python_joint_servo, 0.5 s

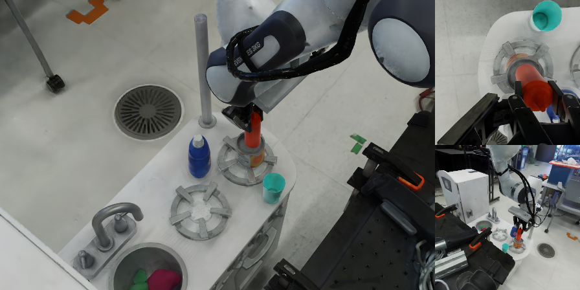R joints -9 69 -2 -83 0 144 -10, 617 -125 171, -14 0 -99, 0 100 0, 33. Camera 233 424 1146, 35 -40 -85, -75 -66 0
arm.servo_j([-0.156, 1.198, -0.042, -1.440, 0.006, 2.505, -0.171])
arm.gripper.move(0.033)

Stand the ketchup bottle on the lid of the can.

arm.servo_j([-0.159, 1.261, -0.044, -1.380, 0.008, 2.508, -0.173])
arm.gripper.move(0.000)
